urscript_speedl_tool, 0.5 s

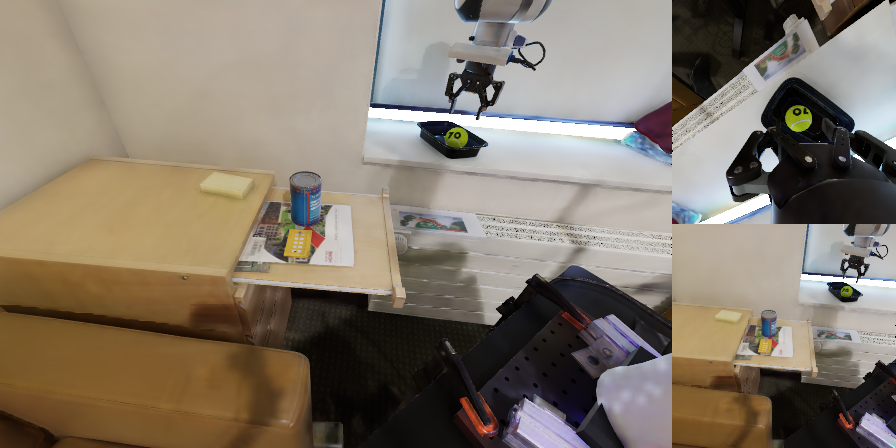R 388 252 820, 2 100 -1, -77 2 64, 71. Camera 407, 4 64 77, 100 -6 0

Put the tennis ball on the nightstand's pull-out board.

speedl(in_tool([-0.030, -0.002, -0.002, -0.01, 0.00, 0.04]), a=5)
rq_move(0)
